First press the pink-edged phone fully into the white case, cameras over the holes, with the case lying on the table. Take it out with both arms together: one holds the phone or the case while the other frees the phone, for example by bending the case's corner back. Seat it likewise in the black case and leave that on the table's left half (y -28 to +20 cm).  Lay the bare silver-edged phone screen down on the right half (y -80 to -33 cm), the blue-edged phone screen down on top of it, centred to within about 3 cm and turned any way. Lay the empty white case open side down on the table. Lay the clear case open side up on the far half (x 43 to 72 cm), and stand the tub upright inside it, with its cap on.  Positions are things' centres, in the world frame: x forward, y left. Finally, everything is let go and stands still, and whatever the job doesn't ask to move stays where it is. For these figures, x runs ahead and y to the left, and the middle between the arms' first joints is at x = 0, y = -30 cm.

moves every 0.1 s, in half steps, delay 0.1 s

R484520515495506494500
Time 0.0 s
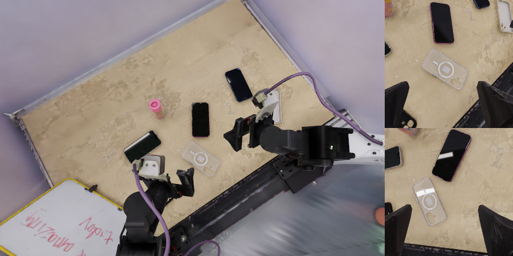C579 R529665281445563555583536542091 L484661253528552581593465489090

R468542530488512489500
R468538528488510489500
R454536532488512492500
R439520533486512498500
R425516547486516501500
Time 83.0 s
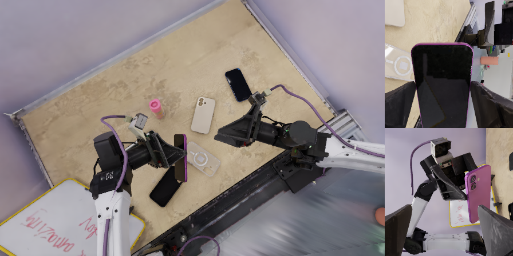C579 R513647275405501531501600499090 L484668264578545544556419483071

L477540426506530546490
L477532429509532547490
L480526429509532547490
L481524428510532545490
L486530424508532545490
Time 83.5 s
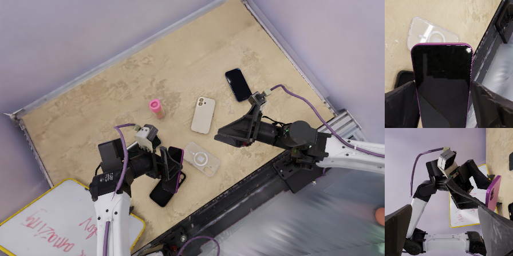C579 R513647275405501531501600499090 L479678256565566537576441471071

L488538420505532545490
L487542423503530546490
L486544427503530546490
L483546434504528547490
L482548445507528548490
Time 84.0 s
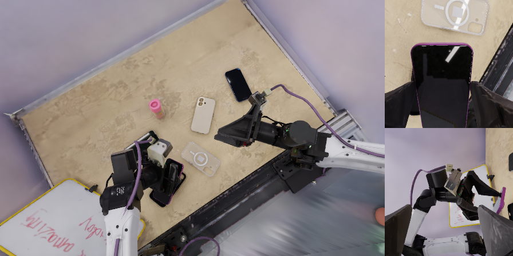C579 R513647275405501531501600499090 L477687246551581530583464458071

L482552455509528549490
L482550468509528547490
L484546480509526544490
L484536487509520537490
L487528493507514525490
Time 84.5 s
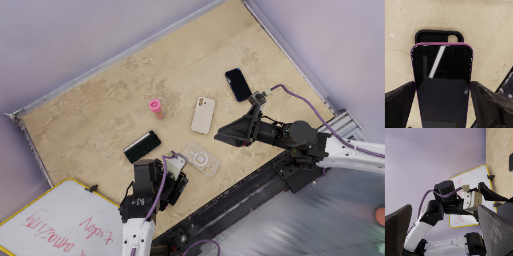C579 R513646275405501531501600499090 L476698238530591527583489445071

L489520496506510513490
L492516499505506506490
L496512495502506503490
L499512493500506500490
L501514489497506500490
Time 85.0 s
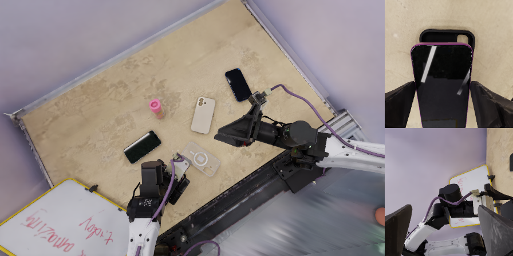C579 R513646275405500531500600500090 L474703239523593530582498443071

L501514489496506498490
L502516486494508499490
L502516486494508499490
L503512485494506499490
L502508483494506499490
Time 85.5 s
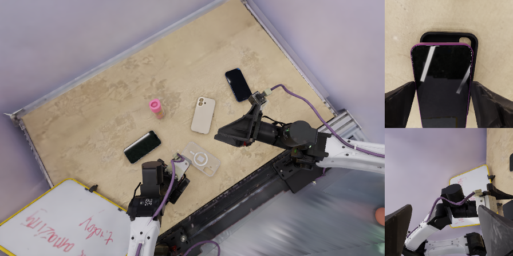C579 R513646275405501531500600500090 L474705240523592531582499442071

L502504483494506499490
L502504483493506498490
L502504483493506498490
L504504482493506498490
L504504482493506498490
L505504483493506498490
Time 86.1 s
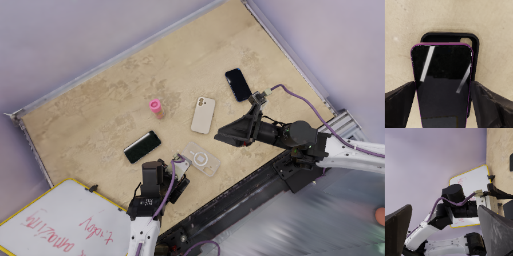C579 R513646275405501531500600500090 L474706240523592531581500441071

L505504483493504498490
L506502488495502497490
L504502492
L502500496
hold
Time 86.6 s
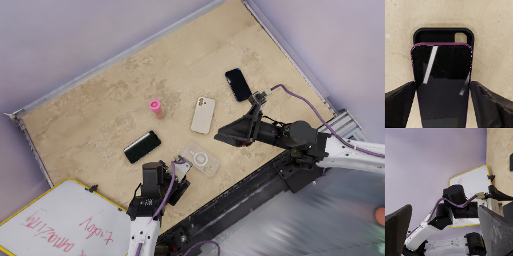C579 R513646275405501531500600500090 L474706238524593528580498440071

hold
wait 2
L505500516503500500490
L510498528506500501490
L513498538508500501490
L510492548513498500490
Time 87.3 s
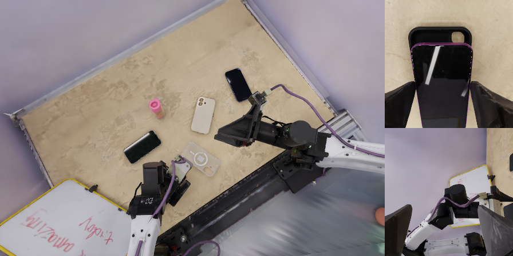C579 R513646275405501531500600500090 L475707237525594525579495439071

L509484549516496500490
L503484546516496500490
L504486543514496502490
L504486543514496502490
L504486543514496502490
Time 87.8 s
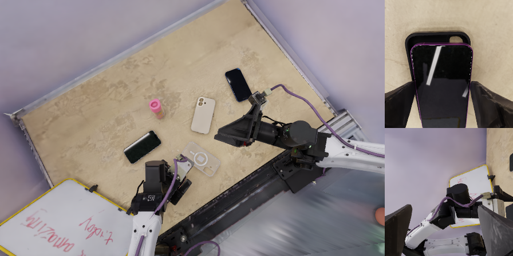C579 R513646275405501531500600500090 L476708238525594525579495439071

L501488537514498502490
L502490532511498501490
L503492526508498501490
L502494522507498502490
L502494519507498502490
L502494519507498502490
L502494519507498502490
L502494519507498502490
L501494520507498502490
L502494519506498501490
L502494519506498501490
L502494519506498501490
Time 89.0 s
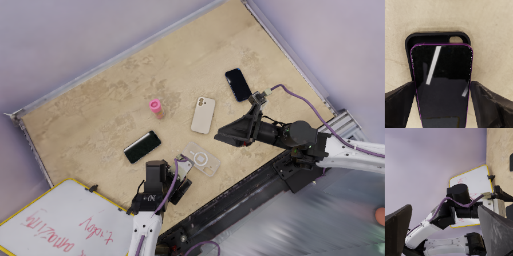C579 R513646275405501531500600500090 L476708238525594525579495439071

L502494519506498501490
L501494520506498501490
L499494518506498501490
L499496518506500501490
L500494516507500499490
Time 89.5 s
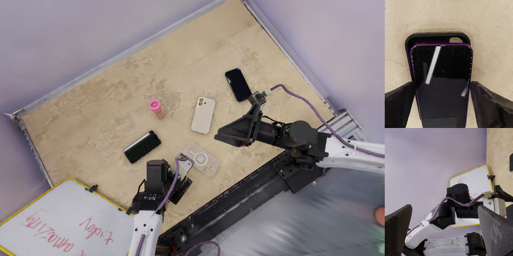C579 R513646275405501531500600500090 L476708238524594524580495440071

L500494516507500499490
L499490508504500499490
L500486503503500500490
L501482517507500499490
L501480527510500500490
L500478536513498500490
L500480536513498500490
L497488522508498501490
L497496512
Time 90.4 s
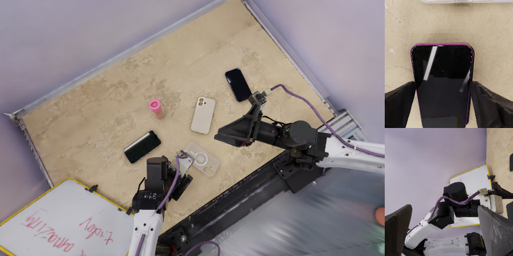C579 R513646275405501531500600500090 L477707243524592530580498441071

L497498505
L497496502
L495498494
L494500487497500502490
L492504481494500502490
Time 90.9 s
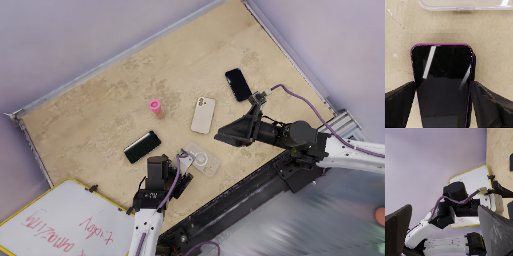C579 R513646275405501531500600500090 L477707243525592531580498441071

L493506475491500502490
L492506473491500502490
L493506475491500502490
L493506475491500502490
L493506475491500502490
L493506475491500502490
L493506475491500502490
L493506475491500502490
L494504479494500502490
L496504485
L497502492
L497498500
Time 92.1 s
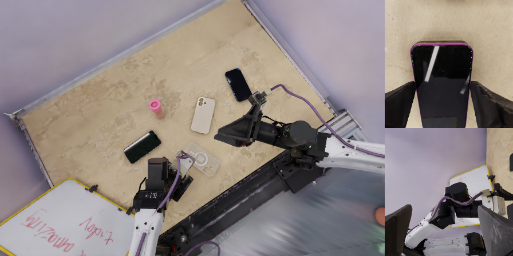C579 R513646275405501531500600500090 L477708240524593526580495441071

L498494504
L498494504
L498496504
hold
hold
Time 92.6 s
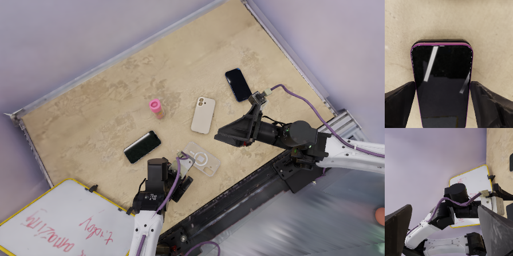C579 R513646275405501531500600500090 L477707240524593528580497441071

hold
L497502500
L497502500500498500490
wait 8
L500500500500500500516
L500500500500500500516
L500500500500500500514
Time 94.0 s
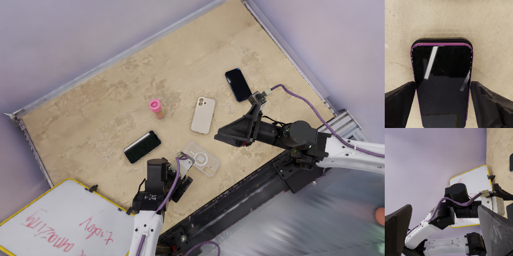C579 R513646275405501531500600500090 L476707240524593527580497441078

hold
L500490500
L500482500
L495472494487500510500
L492466486474498518500
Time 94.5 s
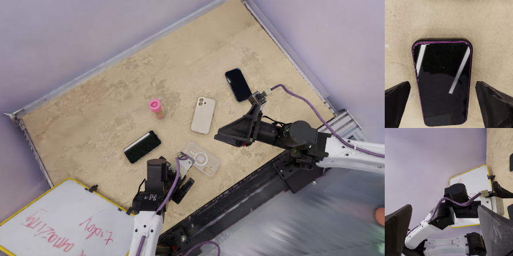C579 R513646275405501531500600500090 L476707240523593528581497441086

L488468482463500527463
L488482472452500530463
L490508462457500524473
L490520462467498516500
L492526471480498511500
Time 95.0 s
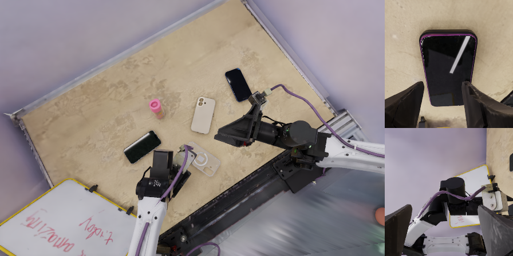C579 R513646275405501531500600500090 L474703240511599513581498441050

L498528481488500504500
L502536483490500503500
L503544485491500502500
L503542485490500503500
L505536483488502502500
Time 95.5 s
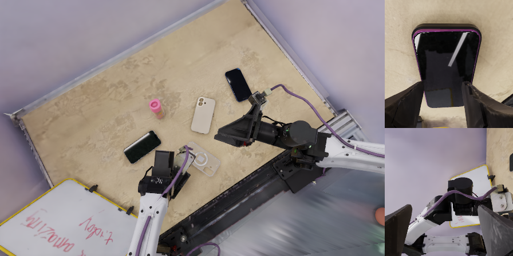C579 R513646275405501531500600500090 L473708237509599509582498442050

L505530483488502502500
L505532478487502500500
L506534475486502501500
L506536472484502500500
L506534469484502500500
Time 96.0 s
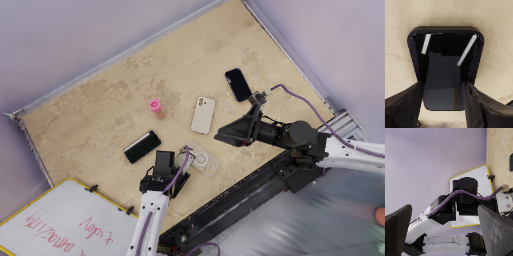C579 R513646275405501531500600500090 L473710237508599508582498443050

L506532469484502500500
L506532469484502500500
L506532469484502500500
L506532469484502500500
L506532469484502500500
L506532469484502500500
L506532469484502500500
L506532469484502500500
L506532469484502500500
L506532469484502500500
L505522478487502500500
L504512486493502501500
L505500491
L505488496496502501500
L505474496
L505460496
L505448496498502501540
L506440498498502501540
L493432508505506496530
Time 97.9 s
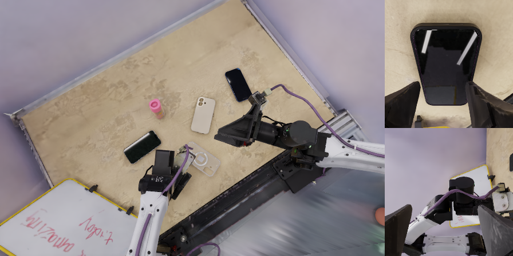C579 R513646275405501531500600500090 L473705238508599509582498443087

L484426518508512491500
L466440537513518487500
L455456553516522482500
L453474563517526479500
L475486546510526484500
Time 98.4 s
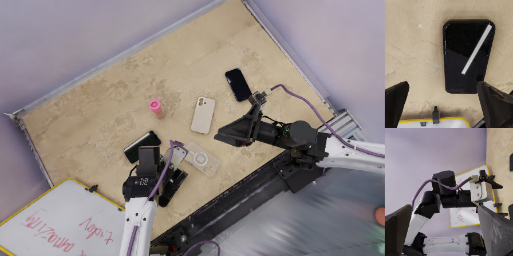C579 R513646275405501531500600500090 L466696244513598518580500441090

L477496551512528483500
L477498561515530480500
L465496579521530478500
L472494568519522482500
L476494570521526481500
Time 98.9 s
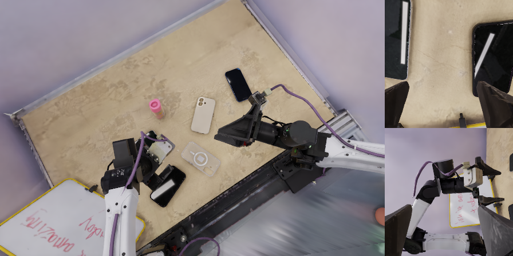C579 R513646275405501531500600500090 L457696253522595523575499433090

L478494571522528480500
L465496584524528476500
L473498565518522481500
L481510556521524481500
L492518547521524481500
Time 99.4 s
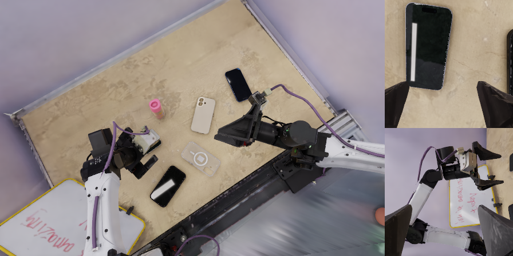C579 R513646275405501531500600500090 L448696264532590531569501427090

L489524547519524479500
L485524548519520482500
L488516546518518484500
L501504537516516488500
L508506529511512488500
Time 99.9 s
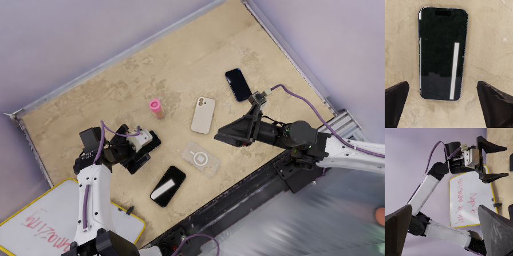C579 R513646275405501531500600500090 L443702269540585534562502422090

L512510521508510491500
L512516516505508491500
L513518513505506491500
L515520509503506490500
L517524505503506490500
